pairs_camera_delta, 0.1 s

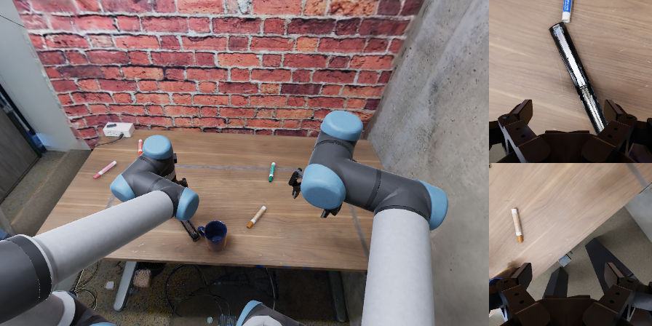R 183 118 709, -3 67 75, 73 52 -43, 85. L -279 124 919, -15 59 80, 96 -10 25, 85. Camera 904, 3 -70 -72

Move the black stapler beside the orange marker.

R: position x=+0 y=+0 z=+0 | L: position x=+5 y=+23 z=+58 rotation rx=+5.6 ry=-11.8 rz=-13.3
